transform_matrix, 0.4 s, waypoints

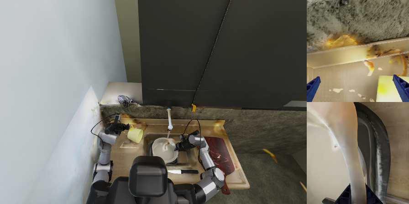R 393 -272 1, 10 47 -88, -5 -88 -47, 16. L 537 221 225, 81 -11 -57, -14 -99 -2, 103. Camera -48 -28 1138, 68 -2 -73, 1 -100 3
right matrix: 0.994 -0.052 0.099 0.393 -0.092 -0.879 0.468 -0.272 0.063 -0.474 -0.878 0.001; gripper: 0.016
left matrix: 0.563 -0.143 0.814 0.537 -0.094 -0.990 -0.109 0.221 0.821 -0.015 -0.570 0.225; gripper: 0.103

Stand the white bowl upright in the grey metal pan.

right matrix: 0.993 -0.056 0.100 0.393 -0.096 -0.879 0.467 -0.271 0.062 -0.473 -0.879 -0.010; gripper: 0.000
